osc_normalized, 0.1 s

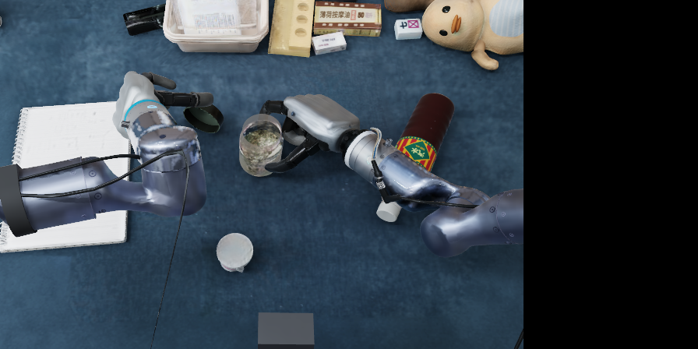R 428 20 41, -17 80 -57, 98 20 -1, 63, tips 15 76 130, 17 128 151, -9 77 98, -18 85 79, -40 99 86. L 481 152 97, 57 -64 -52, 54 77 -35, 76, tips -18 76 125, -7 142 143, 9 86 83, 29 82 79, 45 94 67. Camera -1 9 716, 49 3 -87, 5 -100 -1

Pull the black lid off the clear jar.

[-0.003, -0.001, -0.005, 0.000, 0.000, 0.000, 0.61, 0.000, 0.000, 0.000, 0.000, 0.000, 0.000, 0.000, 0.000, 0.000, 0.000, 0.000, 0.000, 0.000, 0.000, 0.000, 0.016, 0.005, 0.005, -0.011, 0.024, 0.041, -0.72, 0.000, 0.000, 0.000, 0.000, 0.000, 0.000, 0.000, 0.000, 0.000, 0.000, 0.000, 0.000, 0.000, 0.000, 0.000]
